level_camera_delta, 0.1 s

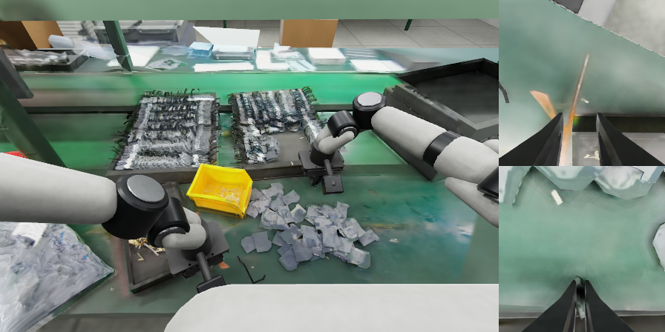R 181 524 449, -1 100 1, -100 -1 -9, 7. L -92 496 200, 0 100 0, -90 0 -44, 28. Base. Camera 535, 0 72 70, 100 0 0

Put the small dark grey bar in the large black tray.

R500501499500500500493 L500500500500500500502 B500500500
